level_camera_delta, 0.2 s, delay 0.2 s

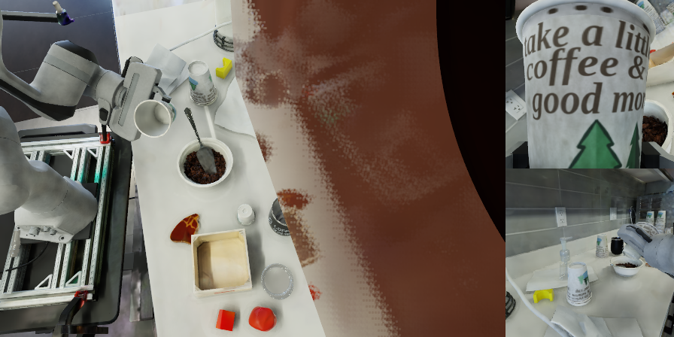R -237 681 503, 90 19 -39, -41 65 -64, 68. Camera 844, 0 89 45, 100 0 0

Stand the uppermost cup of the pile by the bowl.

R483604467428498536501
